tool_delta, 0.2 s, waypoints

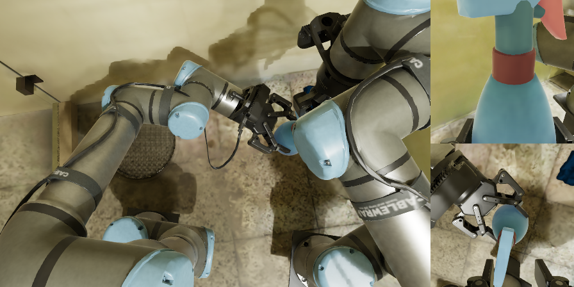R 159 613 218, -10 99 -10, 91 13 38, 46. L 144 779 209, 84 37 -39, -42 -1 -91, 77. Camera 1171, -7 97 24, 100 7 0

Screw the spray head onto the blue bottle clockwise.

R496487519488515485501 L500500500500500500461
